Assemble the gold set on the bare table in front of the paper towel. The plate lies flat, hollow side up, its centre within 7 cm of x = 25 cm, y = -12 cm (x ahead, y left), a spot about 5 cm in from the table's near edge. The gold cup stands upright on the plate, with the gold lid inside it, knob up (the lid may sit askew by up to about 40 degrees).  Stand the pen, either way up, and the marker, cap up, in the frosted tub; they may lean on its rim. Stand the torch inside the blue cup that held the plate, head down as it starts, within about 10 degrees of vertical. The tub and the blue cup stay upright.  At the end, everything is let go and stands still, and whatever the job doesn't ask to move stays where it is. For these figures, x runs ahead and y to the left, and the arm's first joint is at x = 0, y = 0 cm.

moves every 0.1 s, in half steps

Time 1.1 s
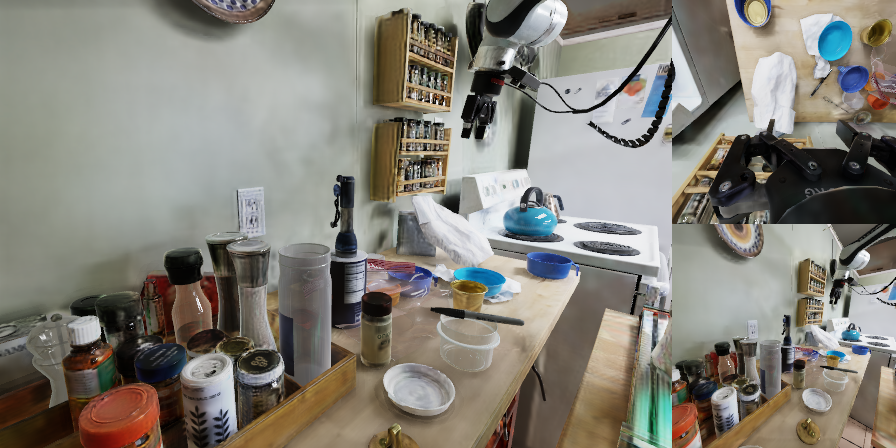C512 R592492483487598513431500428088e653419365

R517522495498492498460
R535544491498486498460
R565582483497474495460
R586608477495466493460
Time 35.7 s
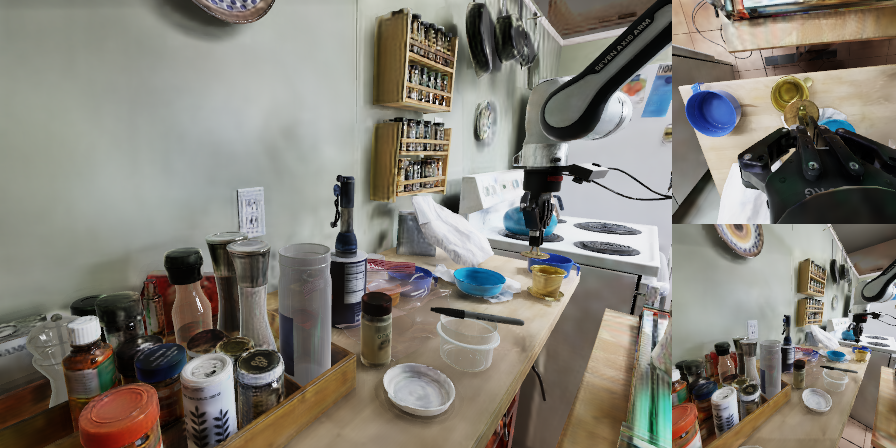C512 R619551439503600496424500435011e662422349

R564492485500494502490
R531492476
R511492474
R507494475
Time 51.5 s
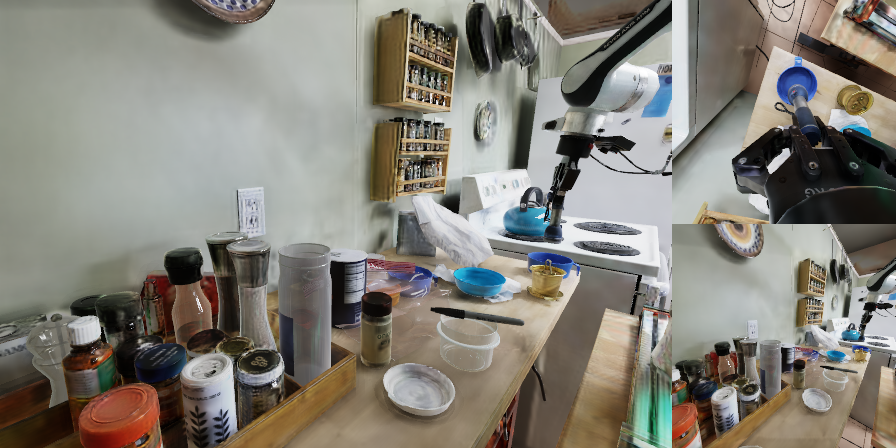C512 R648532474486599506463501407027e667422358

R496498497
R496498497
R496498497
R496498497
R496498497
R496498497
R496498497
R496498497
R496498497
R496498497
R496500497
R496500497
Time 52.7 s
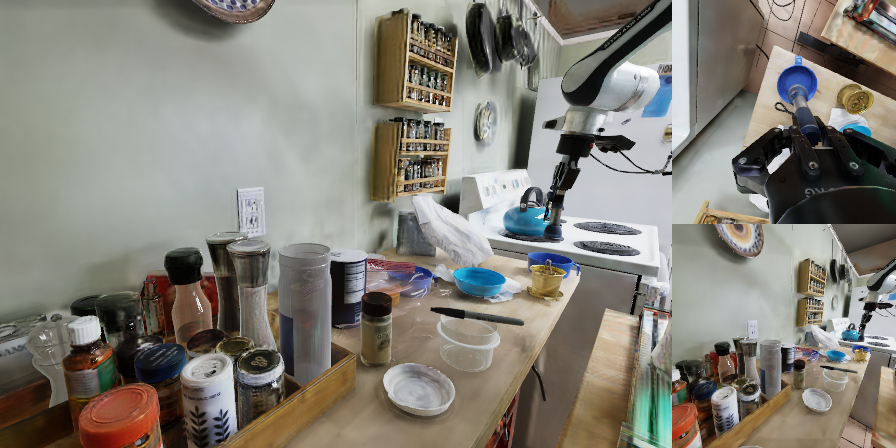C512 R648531474486599507463501407027e667422358

R498502498
R498502498
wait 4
R497524493
R495548485
R495576485
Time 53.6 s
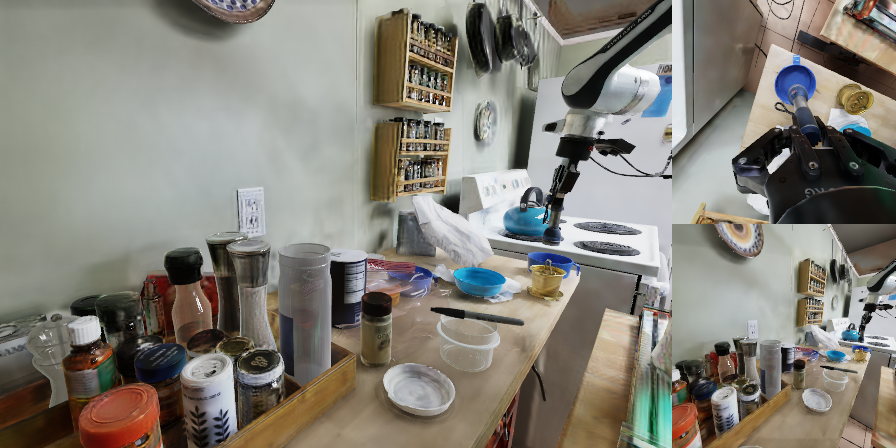C512 R647534472485599507463501407027e667422358

R498596489
R502594498
R505586505
R506568509497498493490
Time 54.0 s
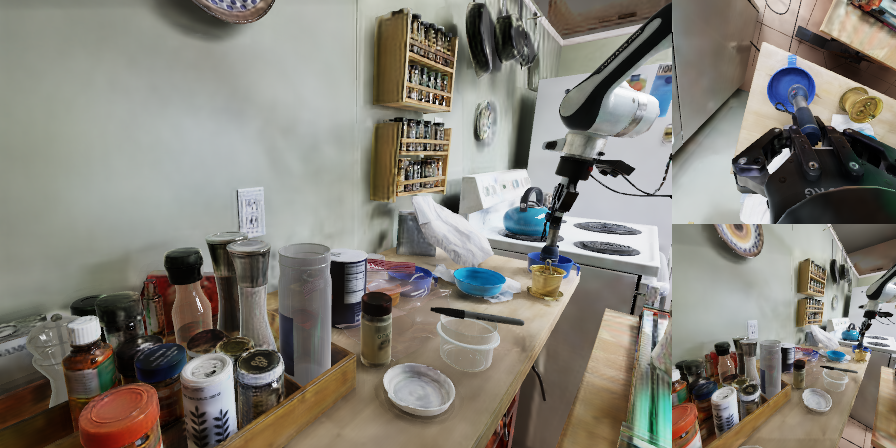C512 R646545470483598507462500408027e666421362

R508554512497496493490
R508544512499496494490
R508540512
R508530510
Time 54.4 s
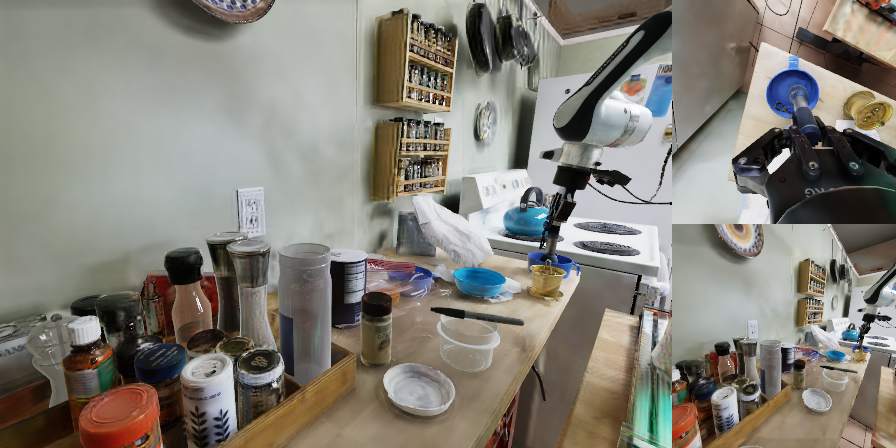C512 R646551470484598507462500407027e663421368

R509522508
R509514508
R507510507
R507508507
